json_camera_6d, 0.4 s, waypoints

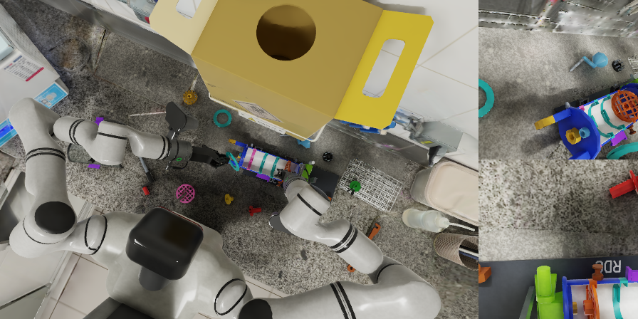R 150 43 810, 8 -13 99, -94 -33 4, 14. L -44 -2 794, 68 12 72, 56 55 -62, 10. Camera 933, 0 -11 -99
{"right": {"position": [0.150, 0.043, 0.810], "rotation": [-0.320, 0.936, 0.149, -0.944, -0.329, 0.038], "gripper": 0.014}, "left": {"position": [-0.044, -0.002, 0.794], "rotation": [0.470, -0.828, -0.305, 0.560, 0.547, -0.622], "gripper": 0.010}}

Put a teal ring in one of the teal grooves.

{"right": {"position": [0.150, 0.043, 0.810], "rotation": [-0.320, 0.936, 0.150, -0.944, -0.329, 0.039], "gripper": 0.014}, "left": {"position": [-0.004, 0.009, 0.788], "rotation": [0.637, -0.505, -0.583, 0.310, 0.860, -0.406], "gripper": 0.000}}
